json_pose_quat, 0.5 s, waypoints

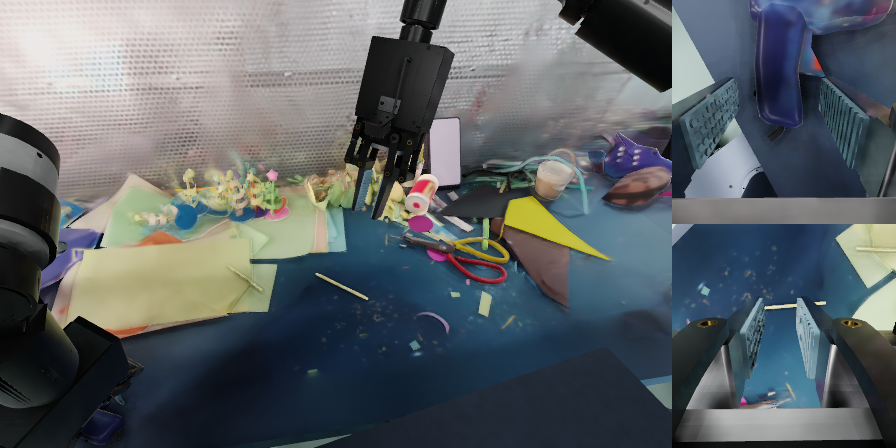R 437 -164 180, -23 29 -93, 79 61 -1, 23. L 308 227 28, 22 30 -93, 80 -60 -1, 56. Base. Head -16 42. Camera 104 -15 466, 71 -21 -67, -29 -96 0
{"right": {"position": [0.437, -0.164, 0.180], "rotation": [0.172, -0.435, -0.880, -0.081], "gripper": 0.023}, "left": {"position": [0.308, 0.227, 0.028], "rotation": [0.088, -0.878, -0.440, -0.169], "gripper": 0.056}, "base": [0.000, 0.000, 0.000], "head": [-0.288, 0.732]}

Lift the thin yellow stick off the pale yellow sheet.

{"right": {"rotation": [0.172, -0.435, -0.880, -0.082], "gripper": 0.024}, "left": {"position": [0.317, 0.216, 0.079], "rotation": [0.083, -0.890, -0.423, -0.152], "gripper": 0.022}, "base": [0.000, 0.000, 0.001], "head": [-0.287, 0.731]}
